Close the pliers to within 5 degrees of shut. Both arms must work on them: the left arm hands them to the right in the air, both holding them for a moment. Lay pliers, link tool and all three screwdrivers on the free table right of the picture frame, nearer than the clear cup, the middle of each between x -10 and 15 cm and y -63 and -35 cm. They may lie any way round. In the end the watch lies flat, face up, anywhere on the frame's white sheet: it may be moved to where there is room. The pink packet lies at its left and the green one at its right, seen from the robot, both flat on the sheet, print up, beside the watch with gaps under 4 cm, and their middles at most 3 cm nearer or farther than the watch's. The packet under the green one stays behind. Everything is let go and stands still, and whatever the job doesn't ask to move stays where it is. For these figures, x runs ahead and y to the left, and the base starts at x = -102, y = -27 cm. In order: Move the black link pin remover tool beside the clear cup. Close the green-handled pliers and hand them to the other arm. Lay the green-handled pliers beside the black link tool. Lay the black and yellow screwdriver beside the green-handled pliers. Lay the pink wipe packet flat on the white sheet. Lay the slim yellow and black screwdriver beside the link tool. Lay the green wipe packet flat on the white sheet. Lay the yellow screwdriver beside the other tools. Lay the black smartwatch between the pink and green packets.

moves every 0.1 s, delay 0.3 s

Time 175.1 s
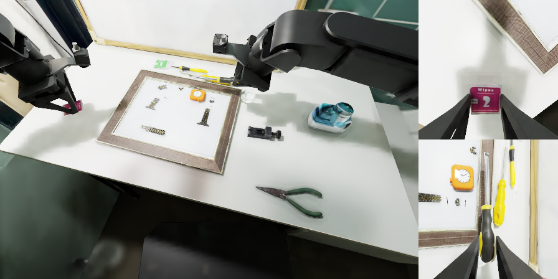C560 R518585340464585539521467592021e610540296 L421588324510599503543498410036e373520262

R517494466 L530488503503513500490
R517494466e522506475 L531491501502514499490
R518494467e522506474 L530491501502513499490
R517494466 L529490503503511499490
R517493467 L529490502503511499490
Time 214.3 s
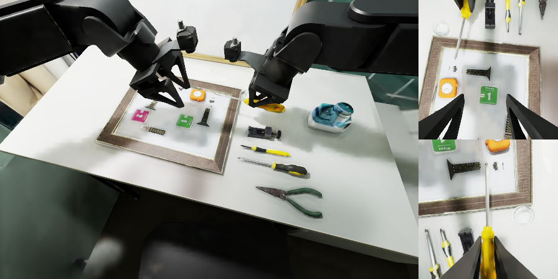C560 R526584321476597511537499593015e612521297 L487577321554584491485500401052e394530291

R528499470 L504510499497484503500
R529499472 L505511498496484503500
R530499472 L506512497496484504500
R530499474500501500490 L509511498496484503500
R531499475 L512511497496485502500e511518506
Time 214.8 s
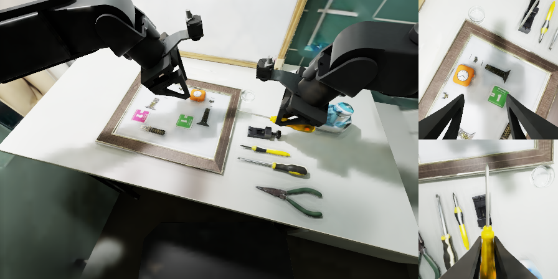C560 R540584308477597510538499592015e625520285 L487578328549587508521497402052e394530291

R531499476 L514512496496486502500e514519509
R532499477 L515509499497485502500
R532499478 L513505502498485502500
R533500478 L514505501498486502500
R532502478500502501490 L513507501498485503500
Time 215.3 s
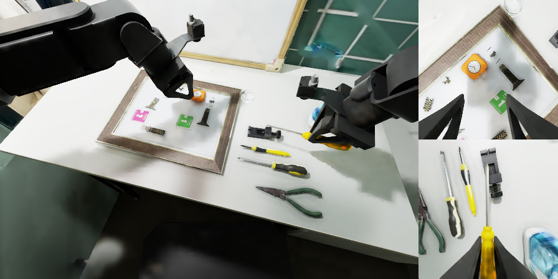C560 R555584298477597511539499592015e637517267 L486583331537591517555494417052e397534293

R531504479 L514508500498485502500
R519503485 L514508496498493501500
R511510491 L512509496498494501500e515499511
R507516493 L508509499498491502500e516496512
R509519491 L510505499498492502500
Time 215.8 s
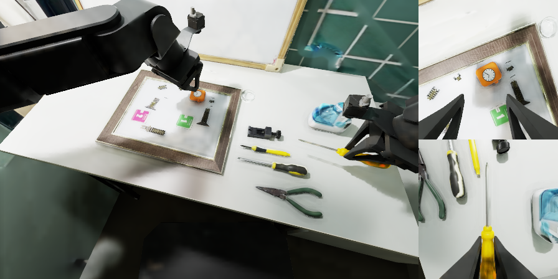C560 R570585289476597511540499592015e644514247 L488583336525594525578495438052e404536298

R510511496 L511498503500496500500
R508509500500503499490 L509501503500495501500
R505510501 L506503506500491502500e516493511
R504511499 L508503506500492502500e518491512
R504510501 L508501505499494502500
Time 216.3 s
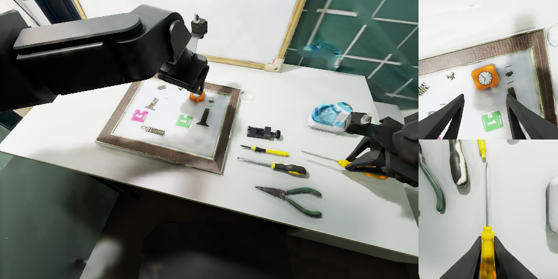C560 R572591286475596511538499592015e645514244 L489586336519595524587495451052e410535302

R504506502 L506501504500496501500
R503506502 L506503505500494502500
R502507502 L506503506499490502500
R502509502 L510502507499489502500
R501506502 L509501506500494501500e517492509
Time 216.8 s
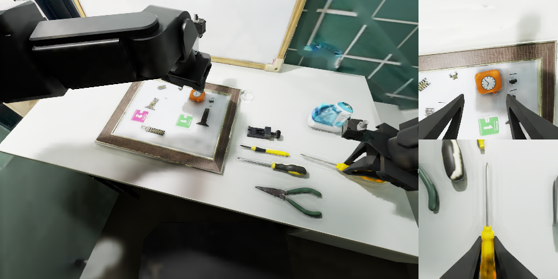C560 R573595286476596511540499592015e645515245 L490588338512596525593498464052e415533305

R501503502 L507500505e510491506
R501502502500501500519 L502499504
R501502502500501500519 L503500504
R501501502500501499517 L503501502
R501501502 L503501502
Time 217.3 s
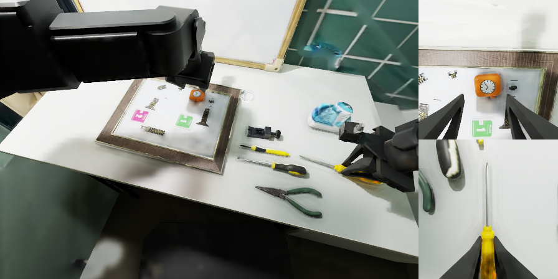C560 R573597286476596511540499592016e645516246 L491588339507597523597499474052e420531308

L504501501
L504501500
L502501500
hold
hold
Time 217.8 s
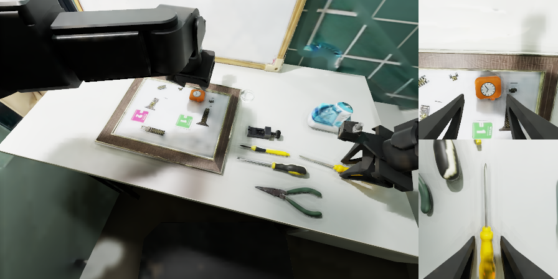C560 R573597286476596512541499591033e645516246 L491588339507597524597499475052e420530308

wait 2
R500495500 L501505500500497500500
R500490500 L501509500500495501500
R499485501 L503512499500495500500
R499482502 L504516496499496500500
R498473505503499501500 L502515496
R498468503503499502500 L502512497
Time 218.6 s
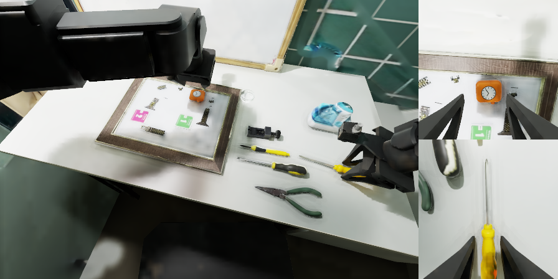C560 R573597285478597509541501591033e645516246 L492589341505596527598500479052e422531309

R497469504504499502500 L501510497
R499474502504500501500 L501509496
R497477501504500501500 L501508497
R497479500503499501500 L501507498
R497481501503499501500 L501507497
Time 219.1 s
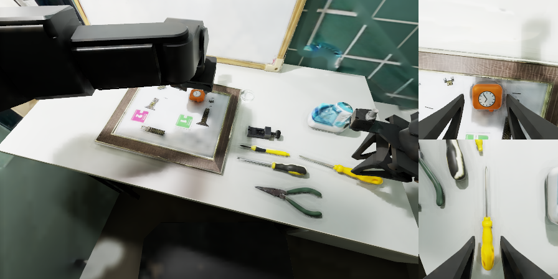C560 R574589286477597508541502591033e645513243 L492593341504596527598500483052e423534309

R498483502503499501500 L501507497
R498483501503499501500 L502507497
R498484500503500501500 L501507496
R498483500504500501500 L502506496
R498487500503499501500 L502505497
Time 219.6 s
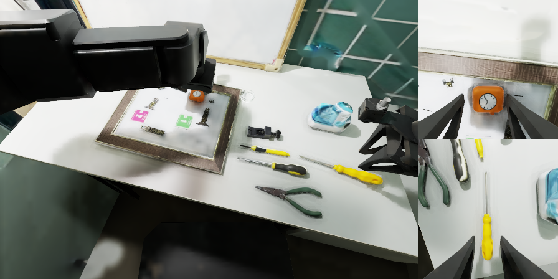C560 R574584286478597508541502591033e646512241 L492594341504596527599500483052e423535309

R498489500503499501500 L502505497
R498492500503499501500 L502505497
R498492500503500501500 L502505496
R498492500503500501500 L502503497
R498492500503499501500
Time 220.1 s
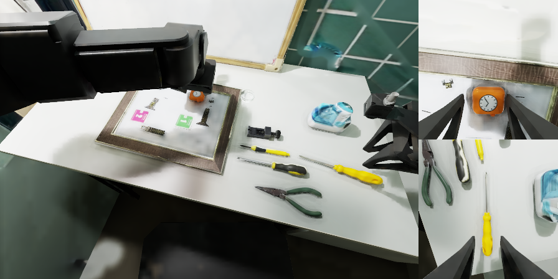C560 R574581286478597508541502591033e646511239 L492595341504596526599500483052e423536308

R499494500
R499496500
R499498500
hold
hold
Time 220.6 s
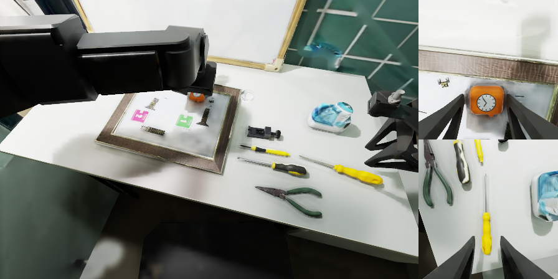C560 R573580286477597510541500591033e646511238 L492596340504597526599500483052e423537308

hold
L500500500500500500479
L500500500500500500479
L500500500500500500489
L500500500500500500492
L500500500500500500492
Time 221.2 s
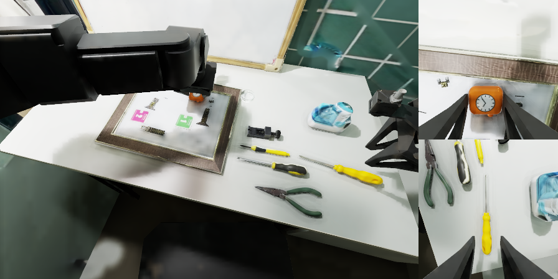C560 R573579286477597511541500591033e646511238 L492596340504597526599500483041e423537308

L500500500500500500492
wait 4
L500495500
L500490500
L500485501
L501482501
L501478503502510499490
L501478503502517499490
L493483501501518500490
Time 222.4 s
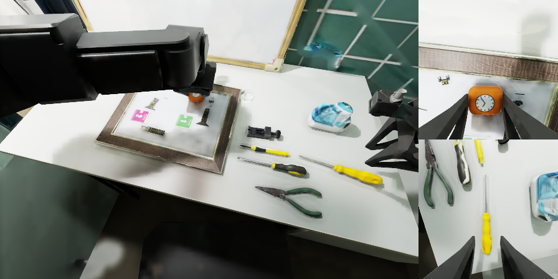C560 R573579286477597511541499591033e646511238 L492595339504597524599500483040e423536308

L487488501501517501490
L485491498500517501490
L486491495500518501490
L482491495501517501490
L480491493501517500490
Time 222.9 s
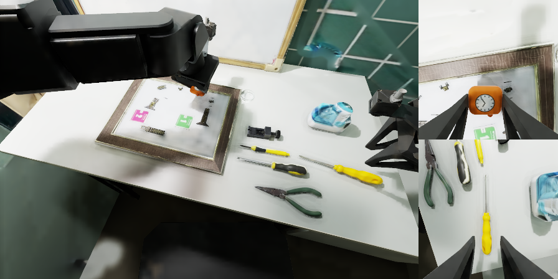C560 R573579286477597511541499591033e646511238 L494590339513597523589499453040e417530307

L478492491501517500490
L476493490501517500490
L475493488501518501490
L474493487501518501490
L475494488501517500490
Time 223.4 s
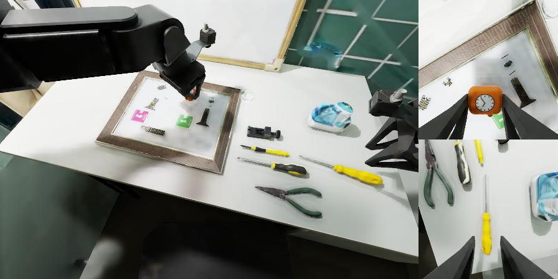C560 R573579286477597511541499591033e646511238 L488589334520597516567499426040e407526301

L476494490502517500490
L478495492502517501490
L480496494502517501490
L482497498502516500490
L481499502501515501490
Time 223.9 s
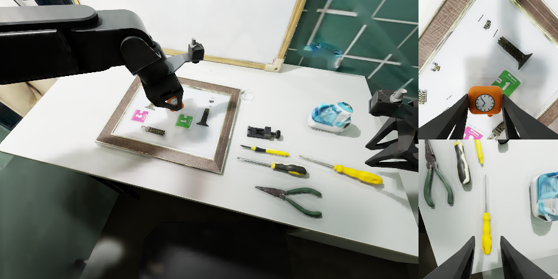C560 R573579286477597511541499591033e646511238 L479589325525597508536498407040e397523294

L482499505502515501490
L486499507502515501490
L488502508501515501490
L491504510502515501490e504502504
L495505510502510501490e505504504
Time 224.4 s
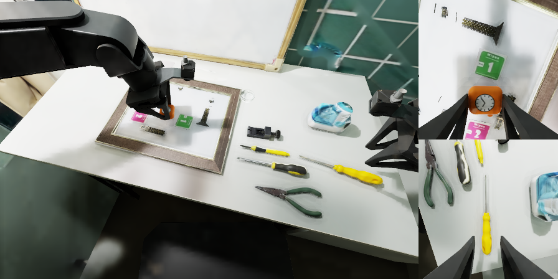C560 R573579286477597511541499591033e646511238 L475590320527596498500498400040e395521292

L501505508501506499490
L501507503500505499490
L500504504
L500503504
L500503504
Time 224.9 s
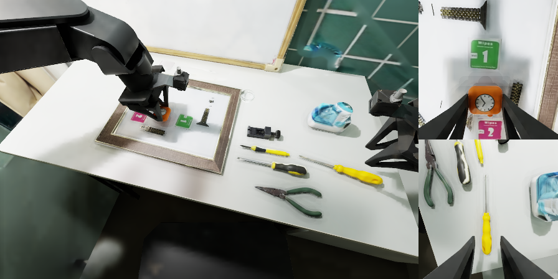C560 R573579286477597511541499591033e646511238 L472593321524597494477500403040e396521294

L500505503
L501504503
L501501503
L500501502
L500501502
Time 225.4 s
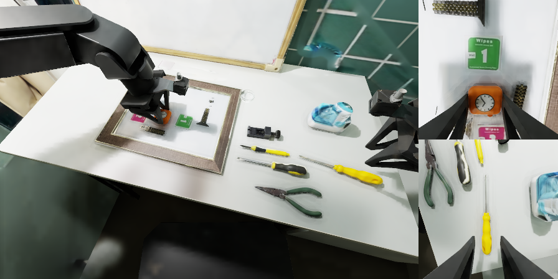C560 R573579286477597511541499591033e646511238 L472596322525597494476500403040e397523294

L500501502
L500501502
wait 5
L499501500500500500516
L499501500500500501516
L499500500500500500513
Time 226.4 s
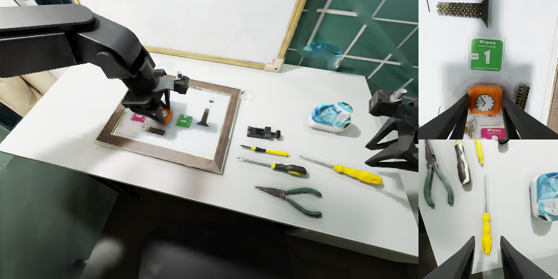C560 R573579286477597511541499591033e646511238 L472596322525597494476500403040e397523294

L502497499
L501497500
L501497500
L501497500
L500493500
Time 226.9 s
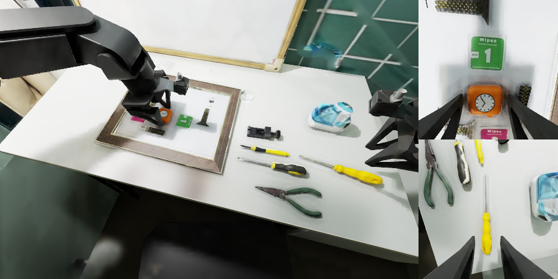C560 R573579286477597511541499591033e646511238 L472597323525597494477500403054e397523294

L500489499
L500484500
L500481501
L500474501
L500467500
L498460501
L497459501
L495475500
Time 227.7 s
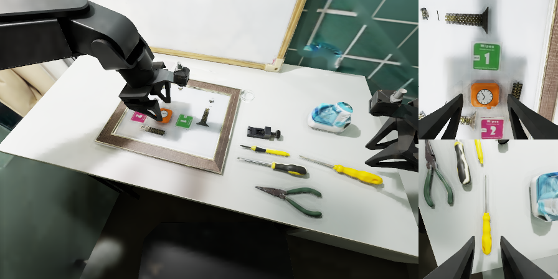C560 R573579286477597511541499591033e646511238 L473590322525596493477499403055e397520294

L496490500
L495500497
L495500497
L495500497
L495500497
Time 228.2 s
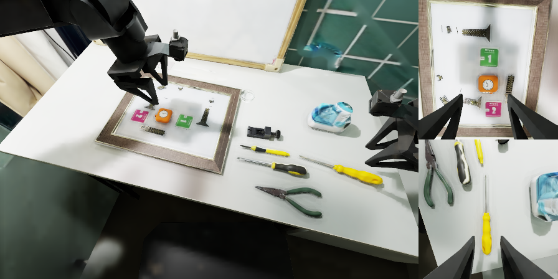C560 R573579286477597511541499591033e646511238 L474578323526596494476501403055e396512293

L497499499
hold
hold
hold
hold
hold
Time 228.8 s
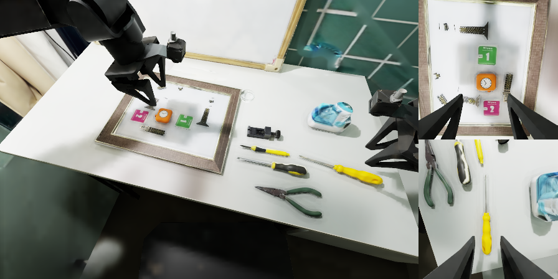C560 R573579286477597511541499591033e646511238 L472578323526596494476500403055e395512293

hold
hold
hold
hold
hold
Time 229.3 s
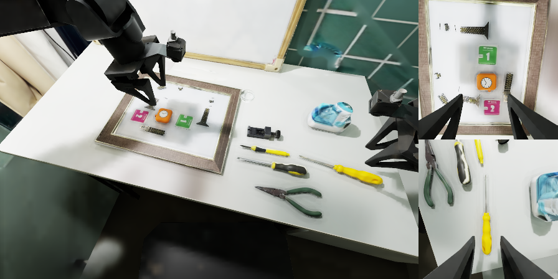C560 R573579286477597511541499591033e646511238 L472578323526596494476501403055e395512293

hold
hold
hold
hold
hold
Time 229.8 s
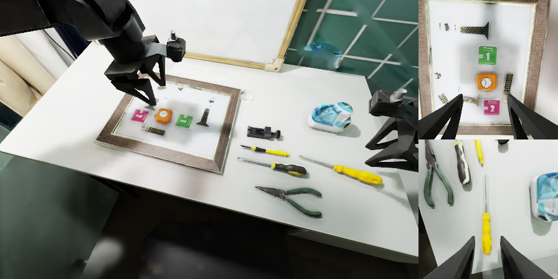C560 R573579286477597511541499591033e646511238 L472578323526597494476501403055e395512293

hold
hold
hold
hold
hold
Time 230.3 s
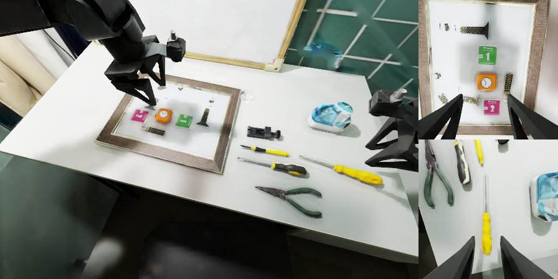C560 R573579286477597511541499591033e646511238 L472577323526596494476501403055e395512293

done
